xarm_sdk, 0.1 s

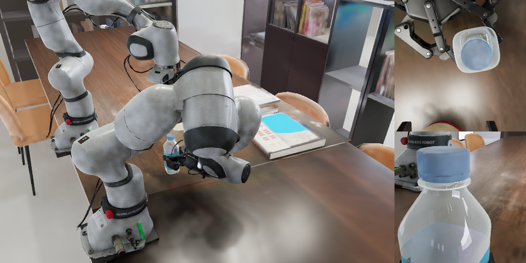R 243 -91 78, -35 91 -23, 93 36 -1, 59. L 283 -46 214, 7 0 -100, -96 29 -7, 63. Camera -182 -1075 838, 41 75 -52, 88 -48 0
right.set_servo_cartesian([243.3, -91.1, 77.5, -176.8, -76.9, 108.0])
right.set_gripper_position(560)
left.set_servo_cartesian([283.0, -46.1, 214.2, -176.3, 1.2, -106.8])
left.set_gripper_position(593)

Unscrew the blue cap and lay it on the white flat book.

right.set_servo_cartesian([242.5, -92.0, 74.1, -180.2, -75.0, 110.4])
right.set_gripper_position(190)
left.set_servo_cartesian([264.1, -74.9, 214.5, -179.5, 0.1, -112.4])
left.set_gripper_position(589)
